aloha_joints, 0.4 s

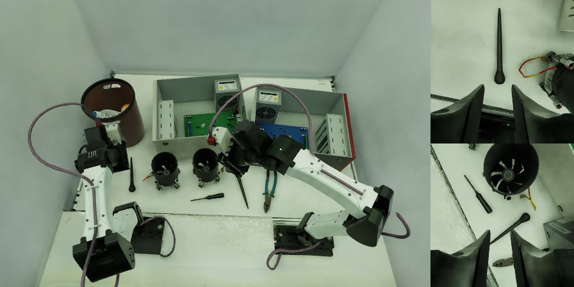R joints 56 77 76 -50 -8 -11, 170 -16 232, 22 59 -77, 94 -34 0, 25. L joints 21 50 46 -56 3 5, 183 368 147, 48 13 -87, 27 -96 0, 34. Camera -170 11 990, 48 3 -88, 6 -100 0
[0.364, 0.870, 0.802, -0.984, 0.051, 0.081, 0.38, 0.974, 1.345, 1.321, -0.874, -0.148, -0.191, 0.29]

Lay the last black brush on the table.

[0.355, 0.877, 0.837, -1.010, 0.042, 0.076, 0.39, 0.974, 1.345, 1.321, -0.874, -0.148, -0.191, 0.29]
